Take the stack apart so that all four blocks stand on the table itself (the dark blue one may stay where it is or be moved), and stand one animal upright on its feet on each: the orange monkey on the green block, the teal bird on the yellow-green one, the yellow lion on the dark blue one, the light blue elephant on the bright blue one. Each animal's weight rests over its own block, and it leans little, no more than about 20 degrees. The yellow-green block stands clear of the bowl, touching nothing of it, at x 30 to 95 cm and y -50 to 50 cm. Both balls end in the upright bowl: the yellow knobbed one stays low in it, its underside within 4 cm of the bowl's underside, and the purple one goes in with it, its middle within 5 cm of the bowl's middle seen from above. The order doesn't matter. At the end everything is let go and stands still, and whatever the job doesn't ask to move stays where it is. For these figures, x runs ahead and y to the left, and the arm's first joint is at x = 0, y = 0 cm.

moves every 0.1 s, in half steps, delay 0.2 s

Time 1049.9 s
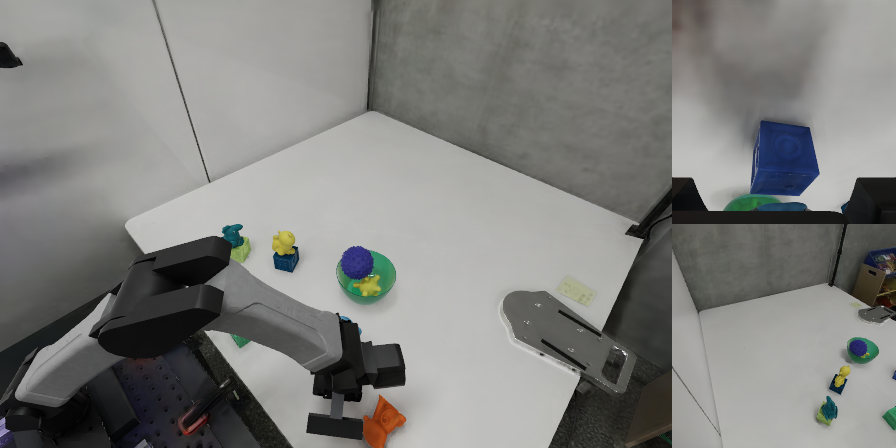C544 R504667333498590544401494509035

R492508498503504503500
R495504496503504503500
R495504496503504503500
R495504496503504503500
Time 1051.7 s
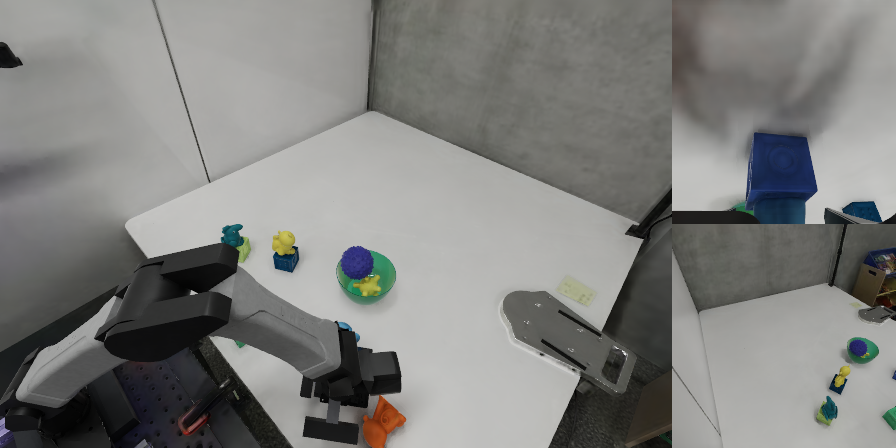C544 R504670333498589546401492511074

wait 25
R521454486499498489500
R538412473500496481500
R541406459500496479500
R539410450500498479500
R522430451499496483500
R507448452499492489500
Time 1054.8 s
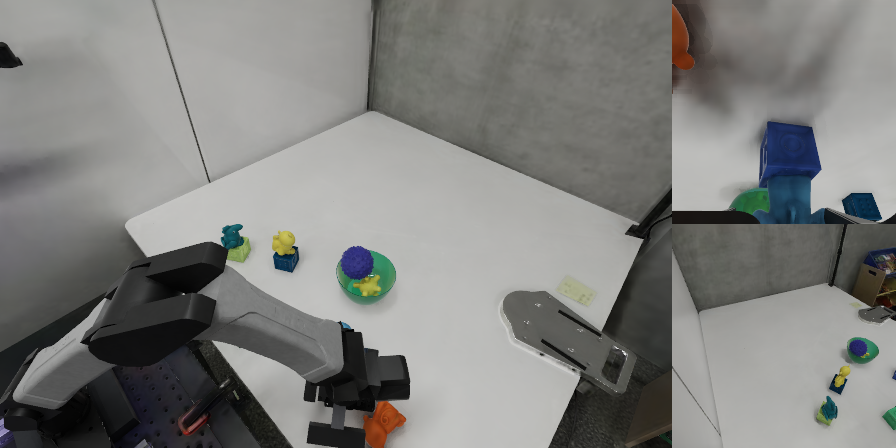C544 R507662328501589546401495511074

R498472461503484490500
R497488470506476489500
R495498482510466482500
R491510489511460480500
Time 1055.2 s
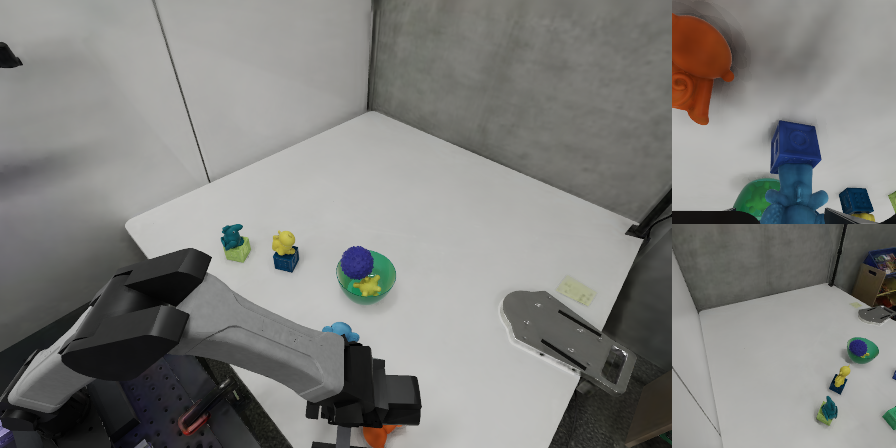C544 R507656320502589546400498508074

R485518493513454479500
R481520494514452477500
R486514491515452473500
R489508490514454469500
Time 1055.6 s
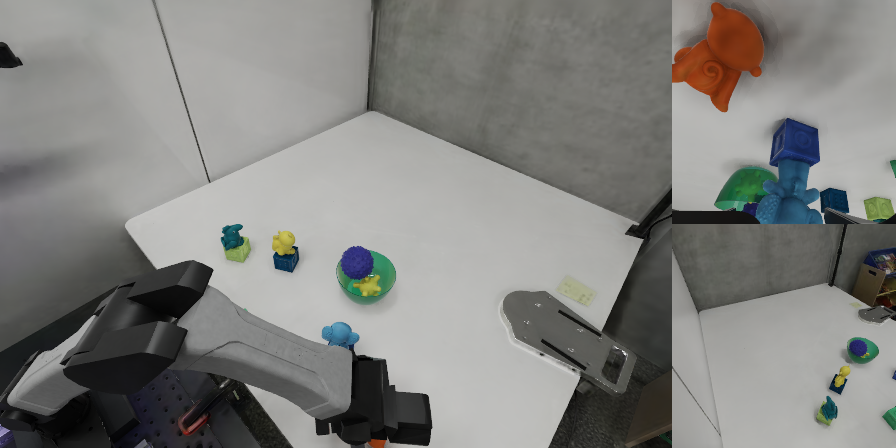C544 R507655318502586551401509489074

R491508489515454467500
R490510486515456467500
R490514484515456467500
R490516484515456467500
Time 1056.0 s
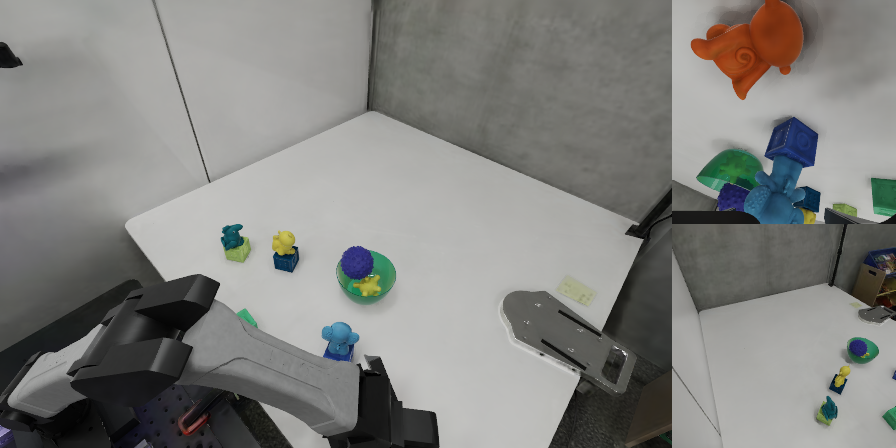C544 R507654316504582557409526469074

R490516484513456466500
R493516483514458464500
R494516481512458462500
R496518480512460462500
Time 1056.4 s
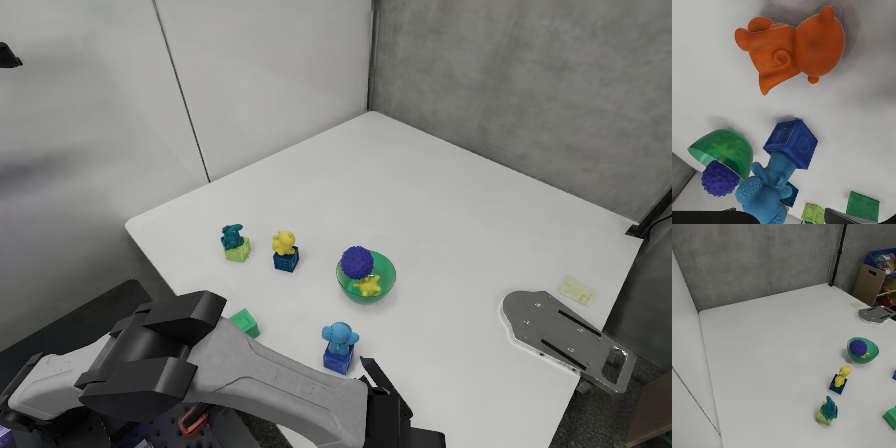C544 R506654313505577564423544454074

R495520482512462464500
R495522484511466466500
R495520488509472471500
R495520488509474473500
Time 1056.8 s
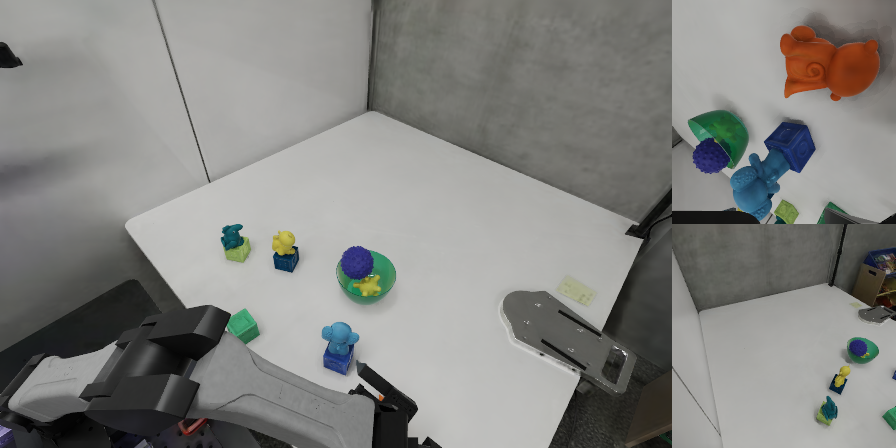C544 R507654309508572569443560444074

R498520487509476473500
R499522485509476473500
R497522489507484484500
R496520494505490491500
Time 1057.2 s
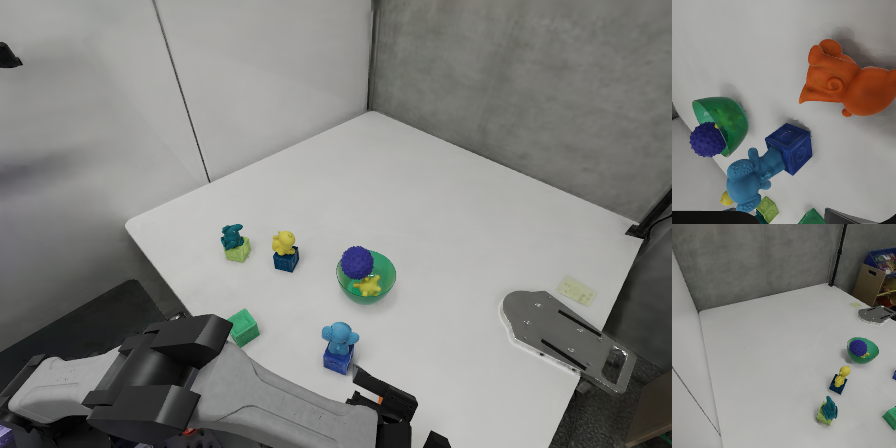C544 R507654307509568573461570440074

R496518501503496499500
R495518503
R495518503
R495518503
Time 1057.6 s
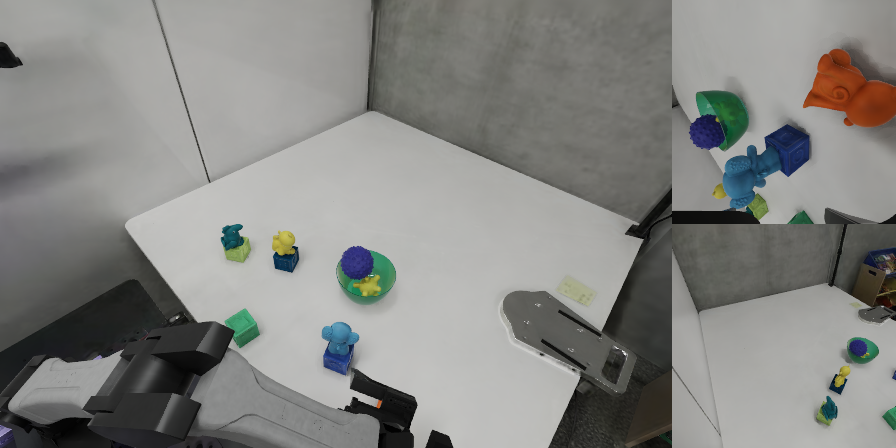C544 R507654306510566574469573439074

R495516503
R497512501
R499504502
hold
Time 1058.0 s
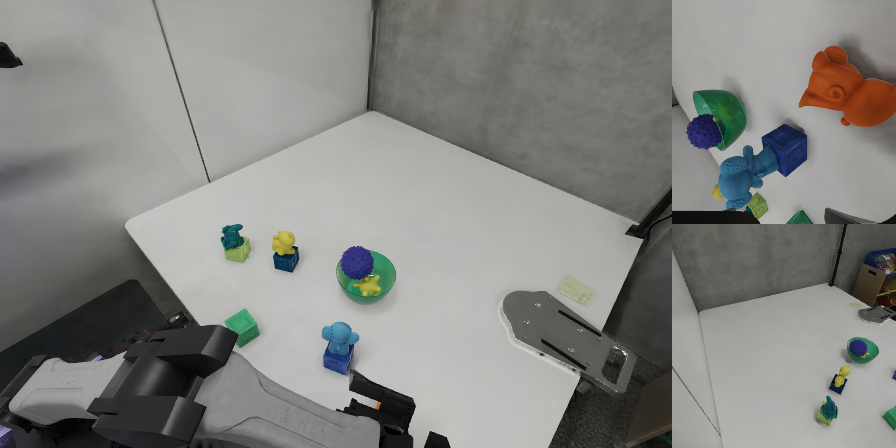C544 R507656306509566575468573440074

hold
R502502492502490486500
R505504485507482473500
R509506478508474463500
R509506473508472456500
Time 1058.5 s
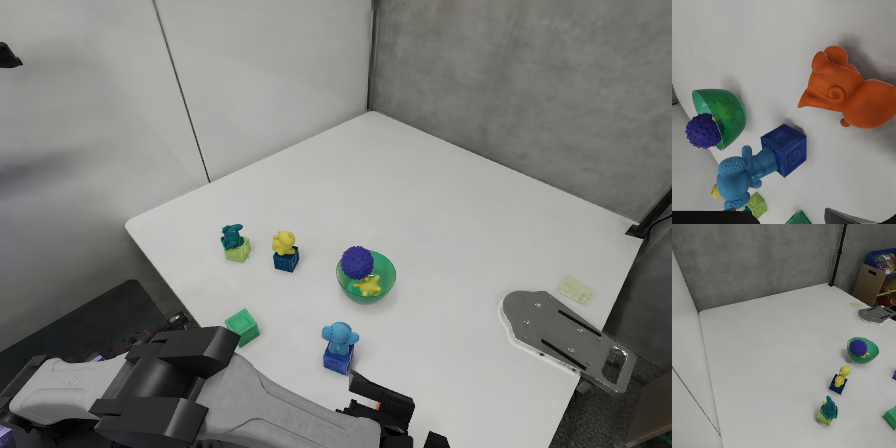C544 R507657306510564576473575440074

R512508470507472452500
R513508473506472449500
R515508473506472449500
R514510475506472449500
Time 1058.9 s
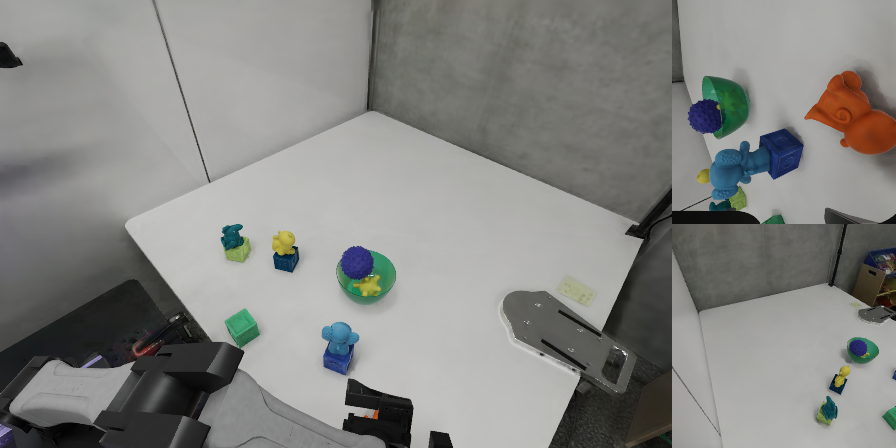C544 R508658302512560579495580441074

R515512473507474447500
R517514474505474447500
R519514473505476447500
R521514473503476446500
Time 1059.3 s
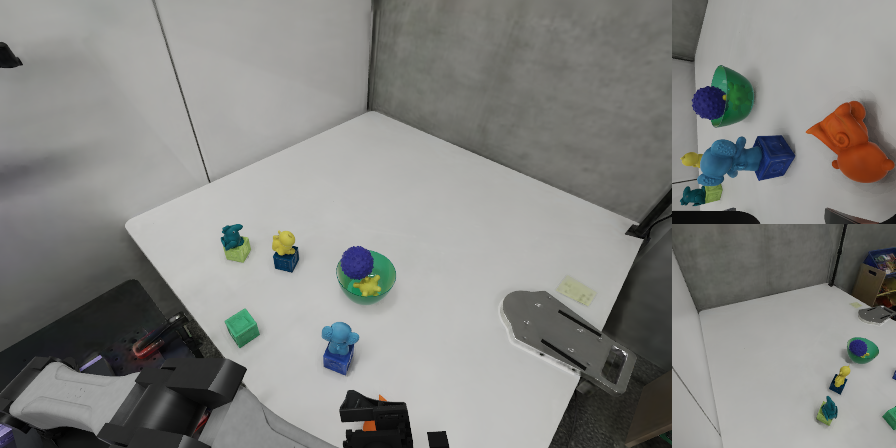C544 R511660298516553583522580445074

R521516475503478444500
R523516474503478444500
R523520474501480444500
R526522473501482444500
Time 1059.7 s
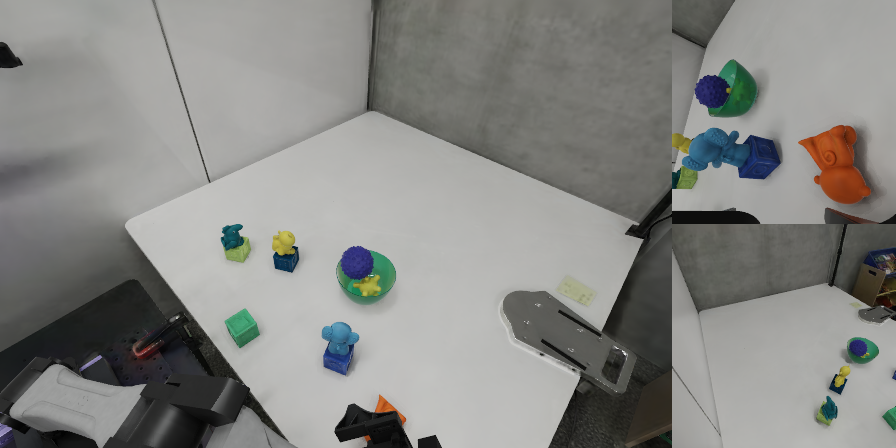C544 R514662295519547586548572450074

R525524475500482443500
R530524474500484443500
R529524476498484442500
R529524476498486441500
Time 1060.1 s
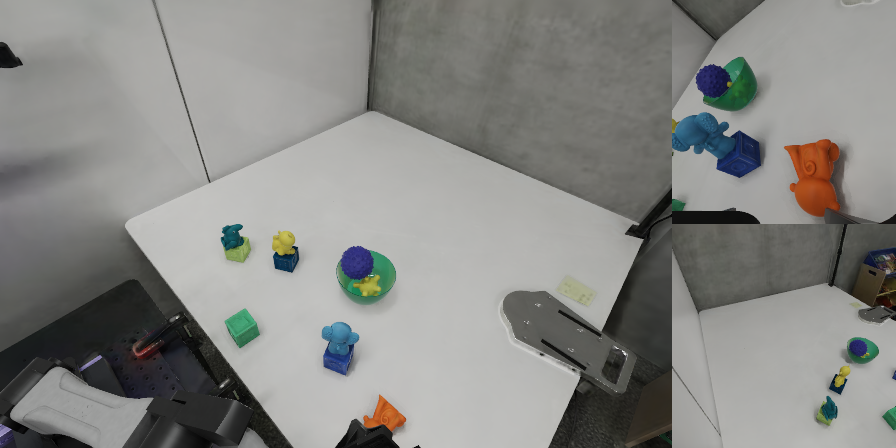C544 R518667290523539589572555457074

R528524480498488442500
R526524483498490447500
R521516488498492461500
R513512500500494475500
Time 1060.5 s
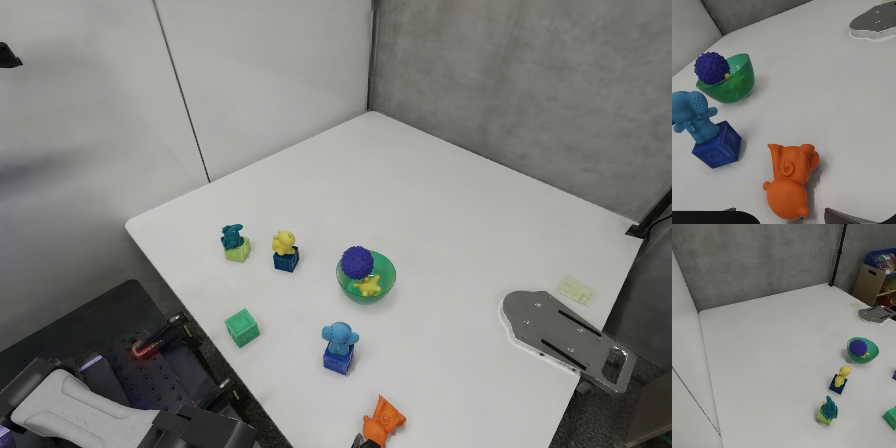C544 R521671288527533590585536461074

R513508506499496483500
R511506510500498487500
R507508517500498494500
R500512521501500498500
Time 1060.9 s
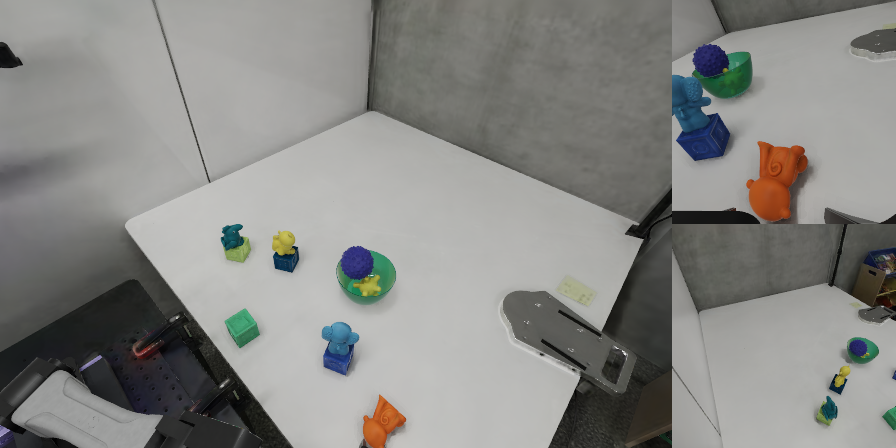C544 R524673287529530591590523464074

R496510524
R493500527503498505500
R499482523
R503478518
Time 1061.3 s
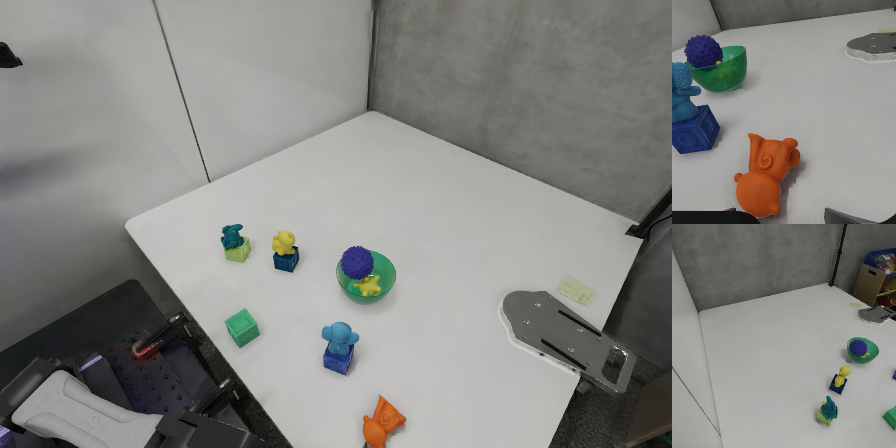C544 R524677287531529590591519463074

R502478513
R503480511
R503480511
R501480509
R502480507
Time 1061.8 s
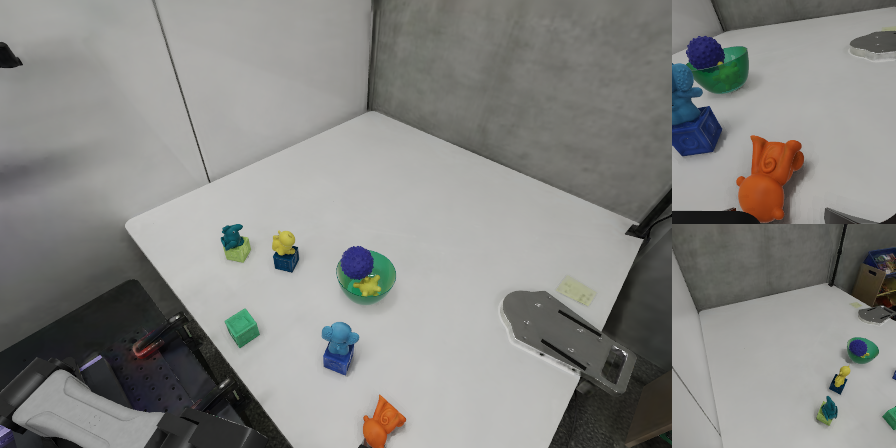C544 R524678289530529591591520463074

R504480501
R507484498
R505490497
hold
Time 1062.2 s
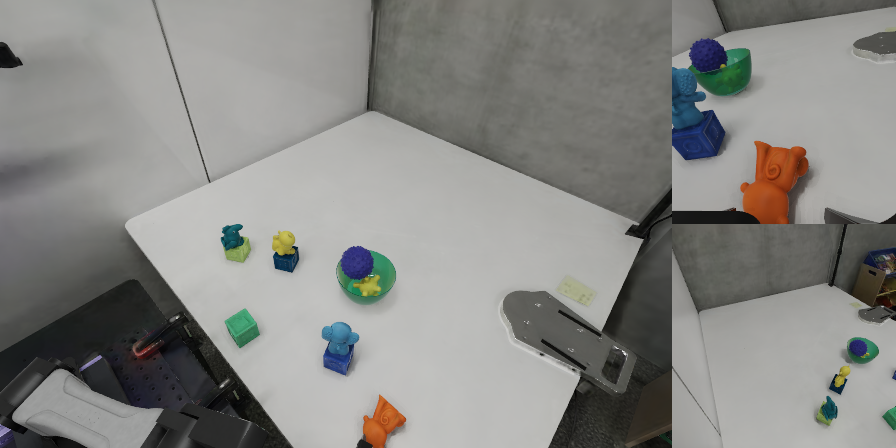C544 R524676290530529591591520464074

hold
hold
R504502508
R508502515
R507502523
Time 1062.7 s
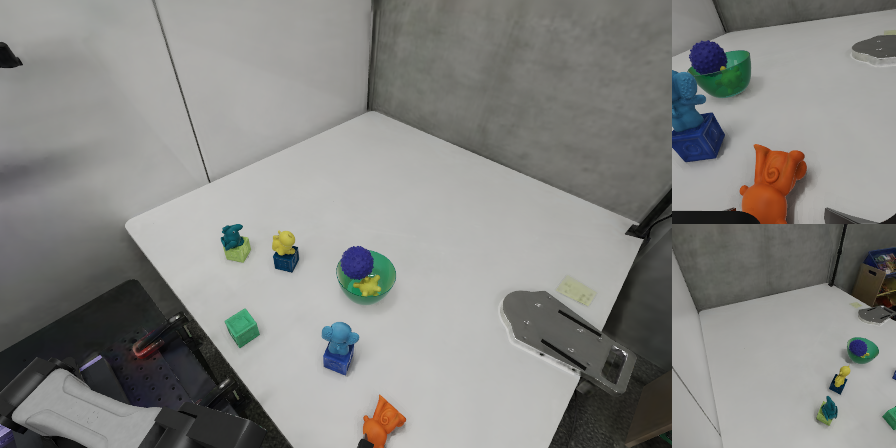C544 R524675290530529591591520464074

R505502531
R505502531
R505504529502502507500
R504506527502502507500
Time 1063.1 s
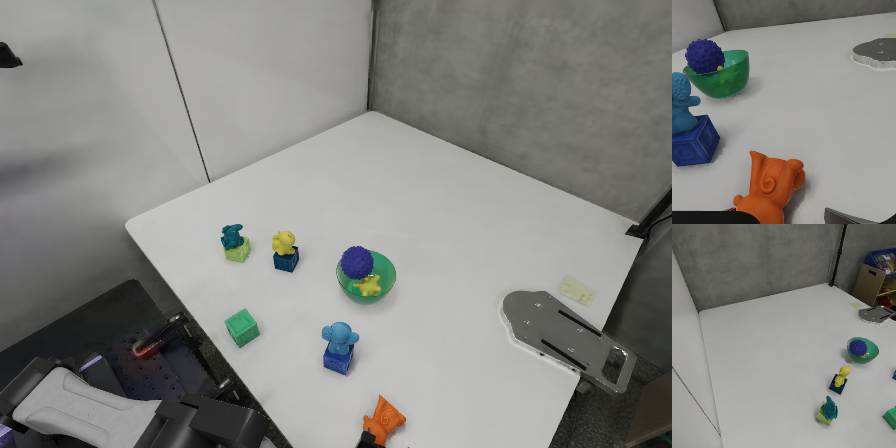C544 R526676293530529591592517464074

R501506523501502509500
R499508523502502507500
R502508520
R502508520500502506500
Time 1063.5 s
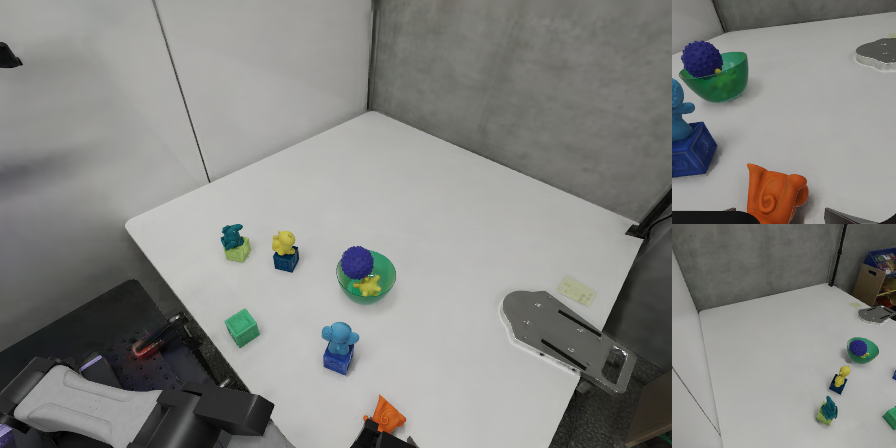C544 R528676297530528591592518464074

R501510521500502506500
R504510520
R502512520
R500510513
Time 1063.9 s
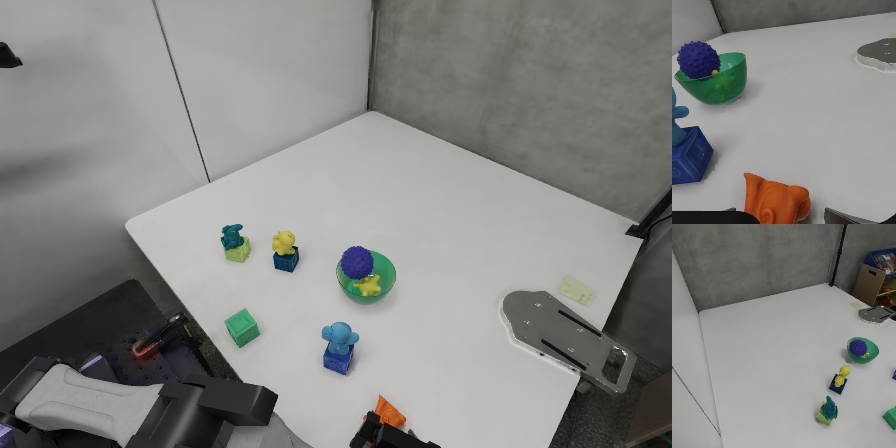C544 R529678301530528591591519464074

R499512510
R501512511
R502510507
R499512510
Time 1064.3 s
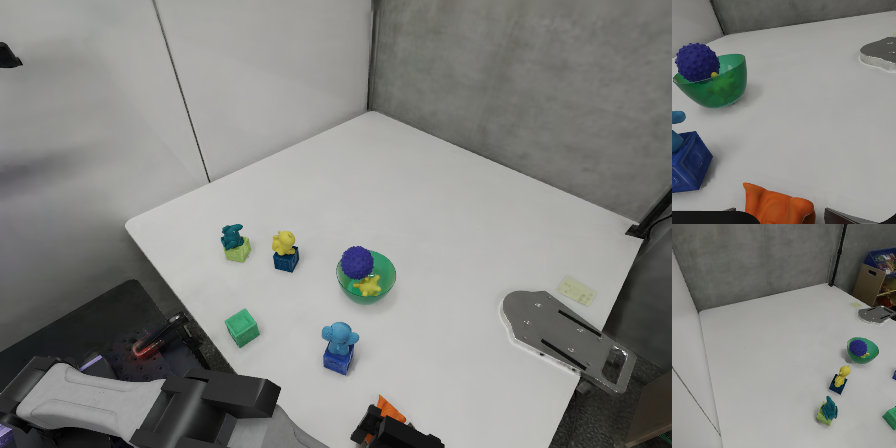C544 R529678303530527591591520464074

R500514513
R499512508
R499510504
R500508500
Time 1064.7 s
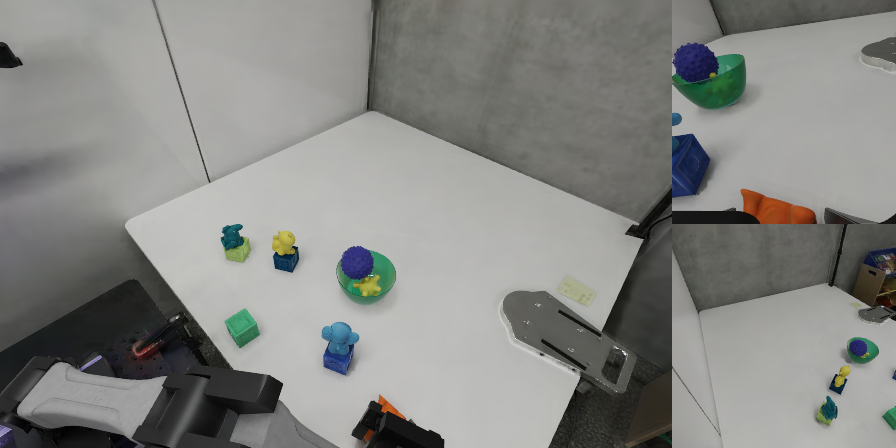C544 R529679306530527592591520464074

R501508496
R501508496
R501508496
R501506498
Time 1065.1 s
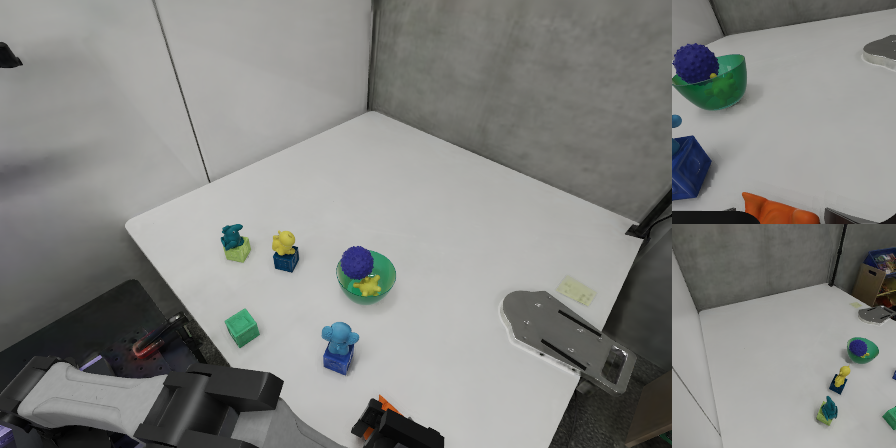C544 R529679306530527591591521464074

R501504498
hold
hold
hold
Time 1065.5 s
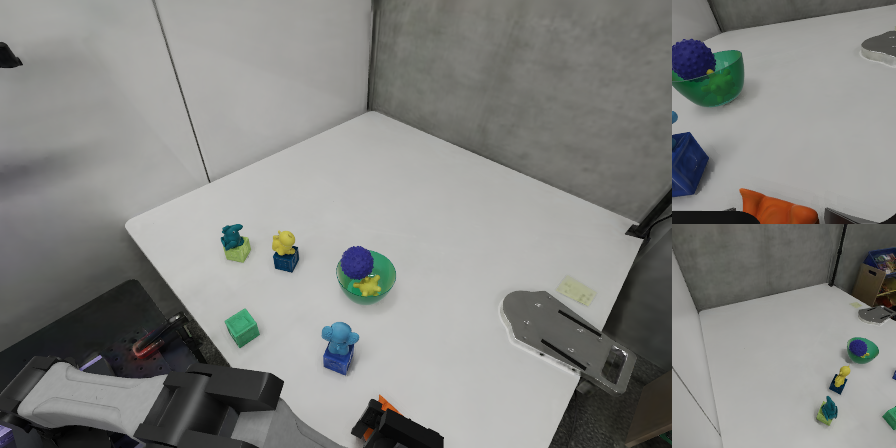C544 R529680306530529591591521463074

R500498500501498498495
R500498500501498498495
R502498501501498498489
R502498501501498498489
